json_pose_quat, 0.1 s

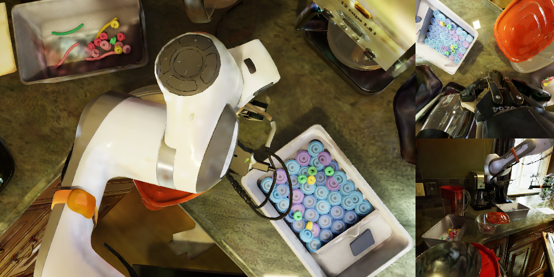R 562 -114 139, -2 -2 -100, 24 97 -3, 24. Camera 468 -213 999, 5 16 -99, 6 -99 -16
{"arm": {"position": [0.562, -0.114, 0.139], "rotation": [0.009, -0.121, -0.993, 0.013], "gripper": 0.024}}

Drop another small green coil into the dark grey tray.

{"arm": {"position": [0.531, -0.150, 0.140], "rotation": [0.003, -0.099, -0.995, 0.001]}}
